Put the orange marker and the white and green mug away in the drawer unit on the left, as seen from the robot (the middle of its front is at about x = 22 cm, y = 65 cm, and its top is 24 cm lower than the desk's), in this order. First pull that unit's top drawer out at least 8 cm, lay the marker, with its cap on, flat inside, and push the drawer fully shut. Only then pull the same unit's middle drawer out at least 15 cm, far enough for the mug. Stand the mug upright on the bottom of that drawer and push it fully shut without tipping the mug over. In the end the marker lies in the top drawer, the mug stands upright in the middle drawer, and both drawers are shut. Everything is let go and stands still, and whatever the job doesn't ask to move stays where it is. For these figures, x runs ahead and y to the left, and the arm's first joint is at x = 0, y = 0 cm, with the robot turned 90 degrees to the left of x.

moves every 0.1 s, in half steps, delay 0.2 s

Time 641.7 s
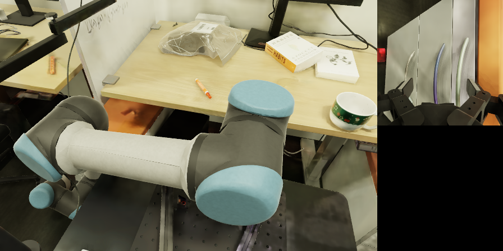C545 R380729407496563577524425562085

R503508491
R502508488
R499508483
R498506480
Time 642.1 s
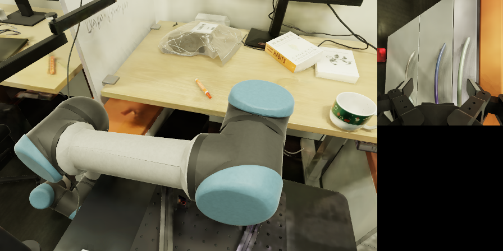C545 R379729406496563577524426562085

R496506473499498504500
R492506468496494507500
R491504463493492508500
R490506461493492508500
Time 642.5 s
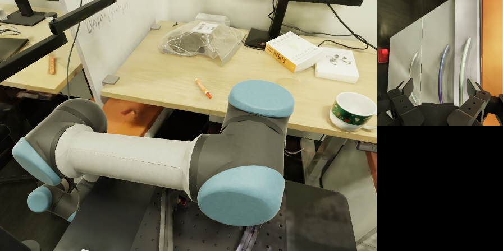C545 R378729403494563577525426563085

R490506461493492508500
R493506470494494506500
R496508469494492504500
R495508465494492506500
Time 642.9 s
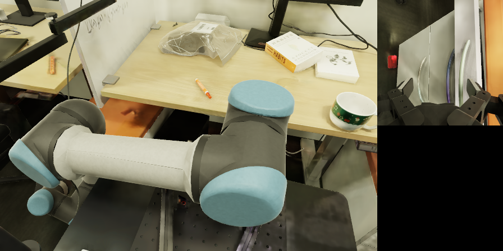C545 R376729398487565574527430566085

R491506459493490508500
R492506460491492509500
R492508460492492510500
R496508467494494506500
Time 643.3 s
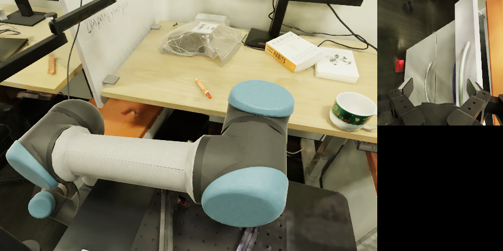C545 R374728392479567571528434570085

R494508466494494506500
R495508465494492506500
R492508460492492510500
R492508460493492508500
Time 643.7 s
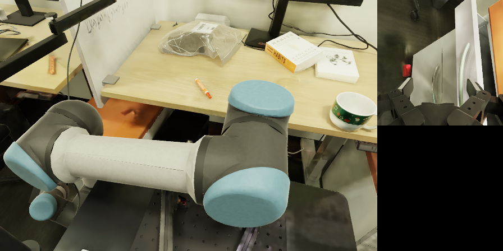C545 R372727388474568569529437572085

R494508460492492510500
R498510468494492506500
R498510468494494506500
R497510465494494506500
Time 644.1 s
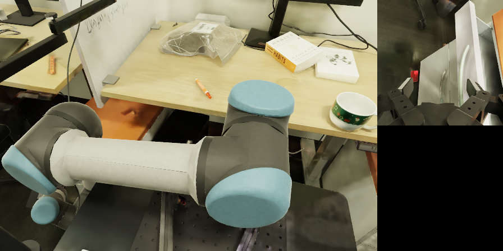C545 R369727383466568565531442576085

R493510458493492508500
R493510458492492510500
R495510458492492510500
R500510468494494506500
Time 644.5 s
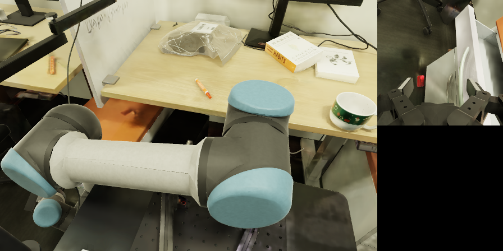C545 R367726377459567562532447579085

R500510468494494504500
R499512466494494504500
R495510458493494508500
R495510458493494508500
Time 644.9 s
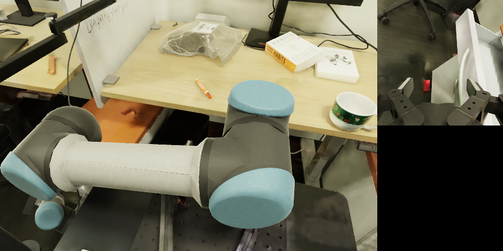C545 R365726373454566559532451581085

R495510458493494508500
R500512468497496503500
R503514473
R502514475
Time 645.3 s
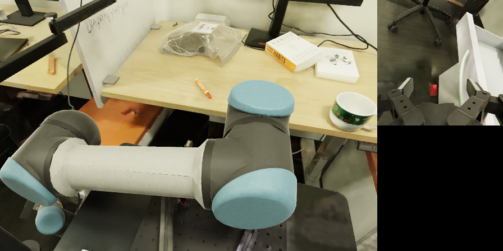C545 R364725368449565556533454583085

R503506478
R504500482
R503482480
R498466474
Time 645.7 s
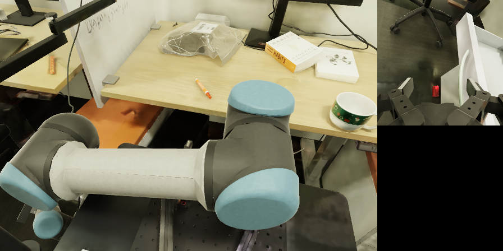C545 R363725366450566556533454583085

R494456475497486508500
R492456480494472517500
R495452490494464525500
R501446498495466528500
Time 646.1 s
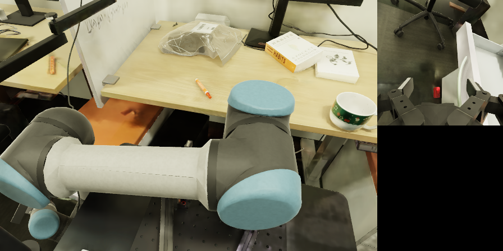C545 R362718362442564551528457586085

R516436528494474532465
R528432556489482534465
R542426575484488537468
R550422578484490537484
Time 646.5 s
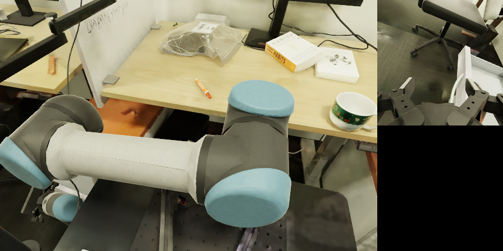C545 R364706366423552536520466592066

R560418573486490535500
R566414566489490534500
R573412554493488534500
R578410545496488532500
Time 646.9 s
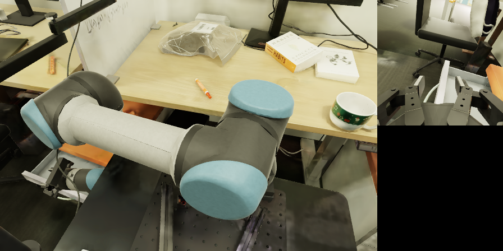C545 R373691379410535527520479596050

R583410534501488530500
R586410527504488527500
R590416526504490520500
R593420531504494514500
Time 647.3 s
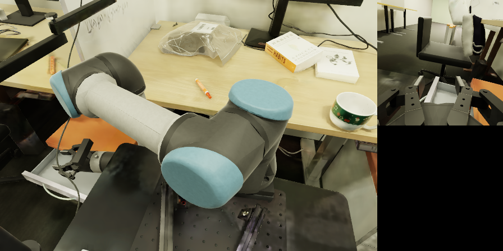C545 R390672387403515518516483597050

R595424538502500507500
R594424542
R590422539497504501500
R590418534497504501500
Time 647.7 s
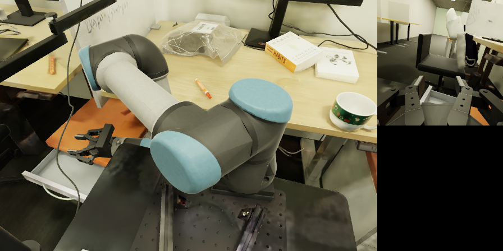C545 R407658394402510518516483597050

R588414527497506501500
R589410525499506502500
R572410543497508497500
R559410562493510489500
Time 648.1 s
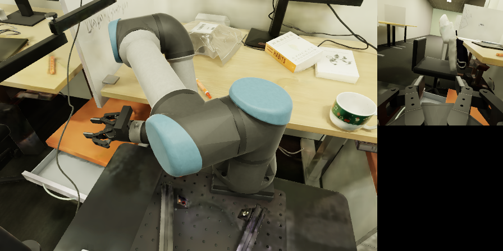C545 R423642400403509521520484597050

R551412576489512484500
R553414575487512481500
R556420561487512481500
R556424546487510481500
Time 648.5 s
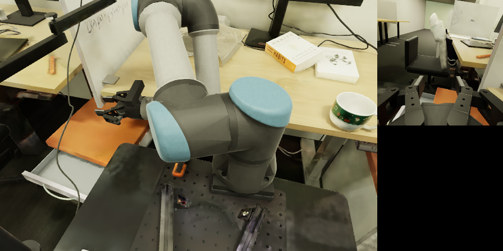C545 R433627413406520527525488596050

R537454523491506489500
R516480509
hold
hold
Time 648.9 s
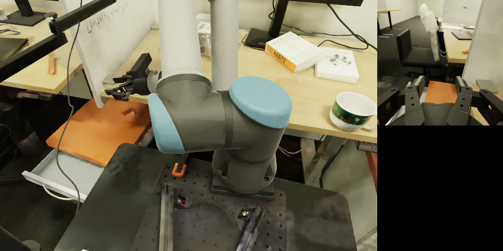C545 R439619418409528530528491596050

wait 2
R505502504
R517504525497508497500
R535506552492518493500
R556508580485528487500
R576510595480534483500
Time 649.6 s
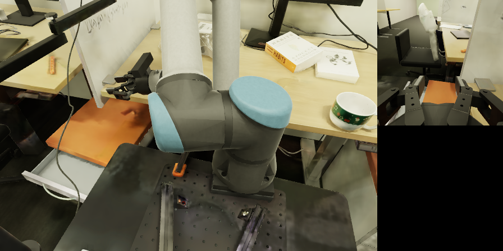C545 R441619422411530533532492594050

R597514602478540478500
R618518601477544475500
R636522592473546472500
R650524575471546473500
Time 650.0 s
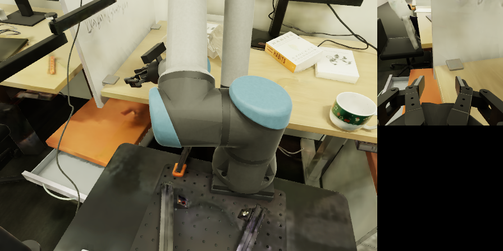C545 R461623442428549550557499583050

R657526554469546473500
R660526532467544472500
R657524510467542472500
R648520492466538474500
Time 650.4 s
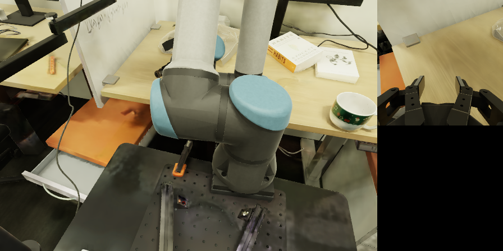C545 R486627451451568555576502565050

R632518477470534477500
R614514468473528480500
R592512465476522484500
R567506470481516487500
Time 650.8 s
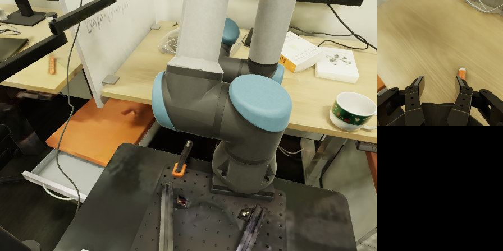C545 R511631448474584548589501546050

R540504480487510494500
R516502489496504499500
R503500497
R501500498
